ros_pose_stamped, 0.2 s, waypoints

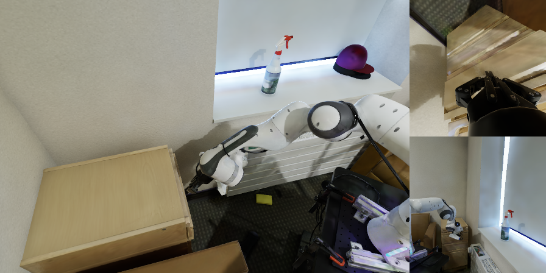R 738 103 -128, 47 45 -76, -30 89 34, 8. Camera 387 560 822, 35 -61 -71, -86 -51 1
pose: {position: {x: 0.7379, y: 0.1028, z: -0.1279}, orientation: {x: -0.100, y: 0.934, z: 0.210, w: 0.273}}
gripper: {position: 0.0080}

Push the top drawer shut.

pose: {position: {x: 0.7359, y: 0.1240, z: -0.1320}, orientation: {x: -0.109, y: 0.933, z: 0.220, w: 0.262}}
gripper: {position: 0.0076}
